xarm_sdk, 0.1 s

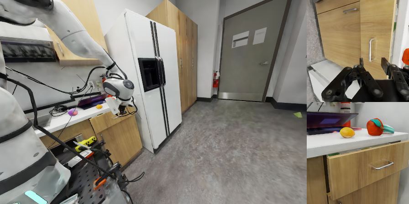R 412 280 187, -6 74 -67, -2 67 74, 45. Camera 193 -447 452, 62 72 -31, 72 -68 -15
arm.set_servo_cartesian([411.5, 279.7, 187.0, 132.2, -1.4, -176.8])
arm.set_gripper_position(428)

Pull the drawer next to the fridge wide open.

arm.set_servo_cartesian([427.2, 310.6, 162.4, 126.3, -0.4, -176.3])
arm.set_gripper_position(424)
